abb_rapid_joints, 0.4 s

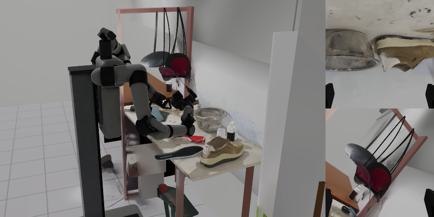R joints -2 44 -25 -105 29 -63 -50, 379 -51 298, 4 90 43, 72 -32 61, 89. L joints -62 56 -104 -135 -97 23 -80, 354 102 175, 71 21 -67, -24 97 6, 89. Camera -363 -1632 837, 35 87 -34, 93 -37 0
T_ROB_R: MoveAbsJ [-1.5,44.3,-25.0,-104.6,29.3,-62.8,-49.6], vmax, fine, tool0;
T_ROB_R: g_MoveTo 88.6;
T_ROB_L: MoveAbsJ [-62.4,56.0,-104.2,-134.9,-97.4,22.7,-80.2], vmax, fine, tool0;
T_ROB_L: g_MoveTo 88.7;

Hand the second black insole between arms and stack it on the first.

T_ROB_R: g_MoveTo 89.8;
T_ROB_L: MoveAbsJ [-68.9,50.7,-109.2,-135.3,-106.8,15.1,-82.8], vmax, fine, tool0;
T_ROB_L: g_MoveTo 89.6;
